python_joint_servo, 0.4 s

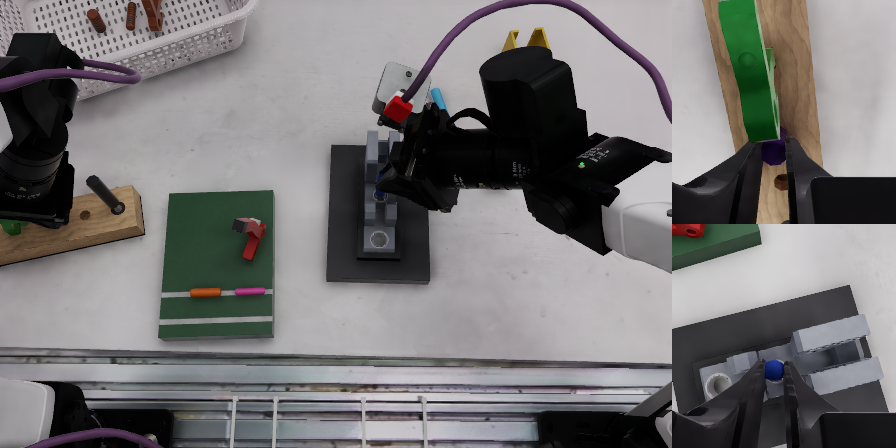R joints 32 84 46 1 -34 -24, 275 -31 108, 25 82 -52, 96 -29 1, 12. L joints 0 90 57 -61 -32 -98, 250 363 58, -5 53 -84, 99 11 1, 16. Camera -3 17 690, 36 1 -93, 1 -100 -1
right.servo_j([0.562, 1.469, 0.797, 0.012, -0.600, -0.411])
right.gripper.move(0.012)
left.servo_j([-0.006, 1.576, 1.000, -1.065, -0.563, -1.710])
left.gripper.move(0.016)

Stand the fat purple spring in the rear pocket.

right.servo_j([0.562, 1.470, 0.783, 0.028, -0.605, -0.421])
right.gripper.move(0.004)
left.servo_j([-0.006, 1.566, 1.023, -1.097, -0.563, -1.710])
left.gripper.move(0.007)
